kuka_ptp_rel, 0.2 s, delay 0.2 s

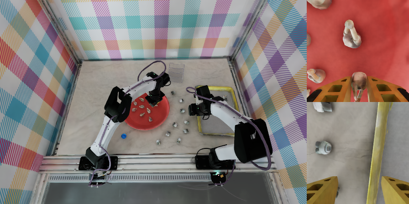R joints 15 78 43 -35 1 12, 275 -237 69, 33 7 -94, 6 -100 -5, 50. L joints -41 137 116 -68 0 -81, 353 2 34, 0 0 -100, 65 -76 0, 17. Camera -168 -3 946, 50 2 -86, -1 -100 -2

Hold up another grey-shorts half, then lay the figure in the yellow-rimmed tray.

R: PTP_REL {A1 15.43, A2 1.44, A3 0.83, A4 -0.91, A5 5.01, A6 13.74}
R: GRIP(50.7)
L: PTP_REL {A1 0.47, A2 -13.20, A3 -17.11, A4 6.19, A5 0.03, A6 16.01}
L: GRIP(0.0)
